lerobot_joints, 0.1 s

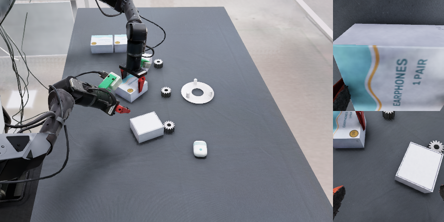R joints 9 108 -29 -67 -50 52, 324 -210 144, 52 49 -71, 69 -73 0, 99. L joints -18 168 -87 17 80 -125, 382 14 34, -12 -12 -99, 69 -73 1, 88. Camera 369 -921 820, 12 70 -71, 99 -14 4
{"right_j1.pos": 9.4, "right_j2.pos": 107.8, "right_j3.pos": -29.4, "right_j4.pos": -67.2, "right_j5.pos": -50.5, "right_j6.pos": 52.4, "right_grip.pos": 99, "left_j1.pos": -18.4, "left_j2.pos": 167.7, "left_j3.pos": -87.3, "left_j4.pos": 16.5, "left_j5.pos": 79.9, "left_j6.pos": -124.9, "left_grip.pos": 88}

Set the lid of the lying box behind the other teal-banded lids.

{"right_j1.pos": 9.4, "right_j2.pos": 107.8, "right_j3.pos": -29.4, "right_j4.pos": -67.2, "right_j5.pos": -50.5, "right_j6.pos": 52.4, "right_grip.pos": 100, "left_j1.pos": -20.4, "left_j2.pos": 167.2, "left_j3.pos": -85.5, "left_j4.pos": 15.1, "left_j5.pos": 80.4, "left_j6.pos": -126.0, "left_grip.pos": 82}
